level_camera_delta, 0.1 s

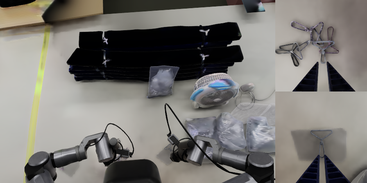R 190 1265 229, -27 95 16, 77 12 62, 13. L -165 1271 214, 6 100 0, -8 0 -100, 21. Camera 1299, -1 90 44, 100 1 0

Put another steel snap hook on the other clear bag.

R500507500500500500487 L501508499500500500501
